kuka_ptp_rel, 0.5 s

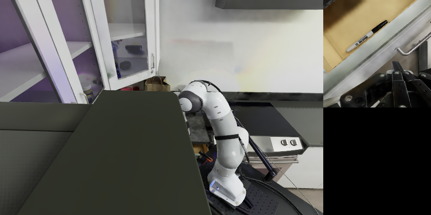R joints 12 35 6 -145 -90 143 12, 337 36 -68, 17 -53 -83, -99 -10 -14, 0. Camera -127 609 989, 59 -55 -59, -68 -73 0

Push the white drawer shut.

PTP_REL {A1 1.56, A2 2.88, A3 -2.93, A4 3.51, A5 -2.92, A6 -4.49, A7 -12.45}
GRIP(0.4)
